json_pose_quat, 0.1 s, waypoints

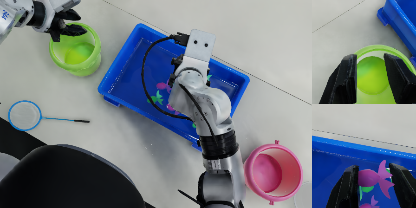R 377 -4 117, 67 16 -73, 18 -98 -5, 36. L 340 255 133, 48 -39 -79, -61 -79 2, 33. Camera 111 -44 744, 22 11 -97, 44 -90 0
{"right": {"position": [0.377, -0.004, 0.117], "rotation": [0.056, -0.927, -0.076, -0.364], "gripper": 0.036}, "left": {"position": [0.340, 0.255, 0.133], "rotation": [0.115, 0.895, -0.303, 0.305], "gripper": 0.033}}

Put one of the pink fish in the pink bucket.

{"right": {"position": [0.364, -0.023, 0.117], "rotation": [0.061, -0.934, -0.121, -0.332], "gripper": 0.031}, "left": {"position": [0.336, 0.234, 0.128], "rotation": [0.115, 0.898, -0.301, 0.300], "gripper": 0.034}}
